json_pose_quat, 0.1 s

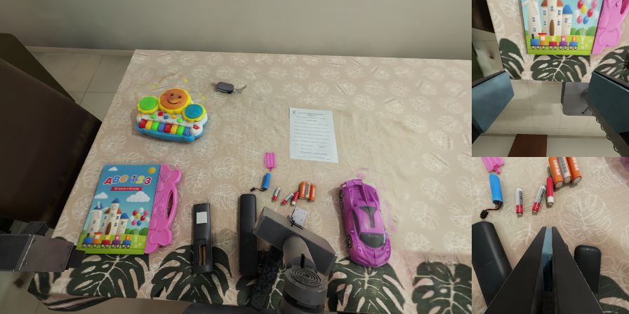R 492 -63 51, 45 -15 -88, -46 -88 -8, 0. L 392 413 163, 0 2 -100, 1 -100 -2, 82. Camera 374 65 608, 48 1 -88, 2 -100 0
{"right": {"position": [0.492, -0.063, 0.051], "rotation": [0.019, 0.938, -0.241, 0.246], "gripper": 0.000}, "left": {"position": [0.392, 0.413, 0.163], "rotation": [0.009, -1.000, -0.004, 0.001], "gripper": 0.082}}

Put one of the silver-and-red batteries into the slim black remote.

{"right": {"position": [0.492, -0.063, 0.043], "rotation": [0.020, 0.939, -0.242, 0.244]}, "left": {"rotation": [0.010, -1.000, -0.004, 0.001]}}
